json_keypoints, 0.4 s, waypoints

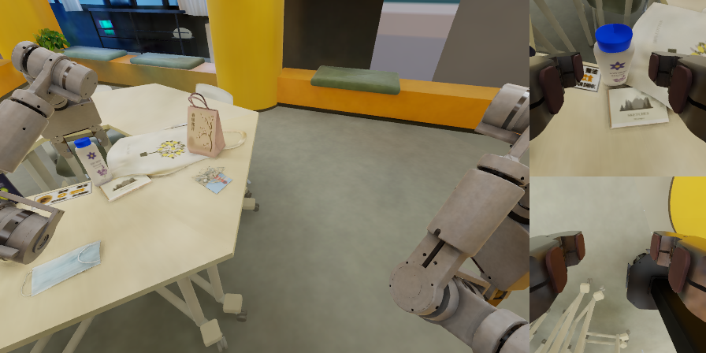R 360 -441 63, 1 0 -100, -100 -1 -1, 101. L 835 648 193, 49 37 -79, 61 -80 0, 101. Base. Camera 60 0 677, 78 1 -63, 0 -100 -1
{"right": {"points": [358.7, -440.4, 182.6, 420.1, -440.1, 63.0, 299.1, -441.5, 62.1]}, "left": {"points": [776.1, 603.0, 288.1, 871.3, 599.8, 193.3, 798.0, 696.1, 193.7]}, "base": [0.0, 0.0, 0.000]}

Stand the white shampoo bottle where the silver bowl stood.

{"right": {"points": [358.8, -440.3, 182.6, 420.2, -439.9, 63.0, 299.2, -441.3, 62.1]}, "left": {"points": [798.8, 630.0, 215.9, 894.4, 629.5, 121.5, 818.9, 724.0, 122.0]}, "base": [0.0, 0.0, 0.001]}
